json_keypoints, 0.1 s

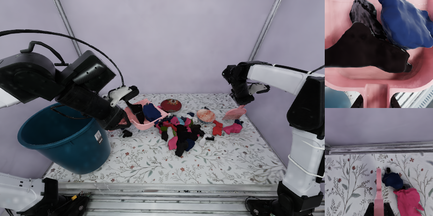R 429 -418 184, 24 -58 -78, -97 -8 -24, 7. L 183 143 285, 32 -40 -86, -72 -69 5, 25. Camera -92 8 579, 77 2 -64, 2 -100 -1
{"right": {"points": [400.0, -348.7, 277.1, 442.0, -417.0, 186.8, 415.5, -419.2, 180.2]}, "left": {"points": [145.2, 190.9, 388.1, 167.0, 127.5, 286.0, 199.8, 158.9, 283.6]}}

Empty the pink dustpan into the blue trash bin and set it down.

{"right": {"points": [393.3, -352.4, 269.8, 435.0, -425.3, 183.4, 415.9, -426.6, 177.6]}, "left": {"points": [140.9, 235.1, 416.8, 184.7, 179.0, 319.7, 197.3, 194.5, 318.5]}}
